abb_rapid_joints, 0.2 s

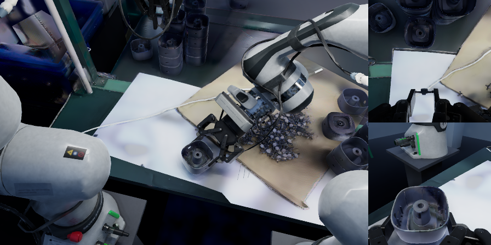R joints -31 40 51 -143 31 134 -144, 229 36 42, -63 60 -49, 69 73 -1, 79. L joints 7 -4 -12 -125 -4 117 -3, 496 215 255, -7 -5 -100, -1 -100 5, 32. Camera -121 -2 725, 54 13 -83, 23 -97 0
T_ROB_R: MoveAbsJ [-30.7,39.7,50.8,-142.7,30.9,134.3,-144.3], vmax, fine, tool0;
T_ROB_R: g_MoveTo 79.2;
T_ROB_L: MoveAbsJ [6.5,-3.8,-12.0,-125.3,-4.4,117.0,-3.3], vmax, fine, tool0;
T_ROB_L: g_MoveTo 31.8;

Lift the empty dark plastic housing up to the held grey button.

T_ROB_R: MoveAbsJ [-34.5,34.7,55.8,-142.0,34.4,127.0,-135.3], vmax, fine, tool0;
T_ROB_R: g_MoveTo 38.6;
T_ROB_L: MoveAbsJ [6.5,4.1,-12.0,-115.2,-3.5,103.7,-5.0], vmax, fine, tool0;
T_ROB_L: g_MoveTo 0.0;
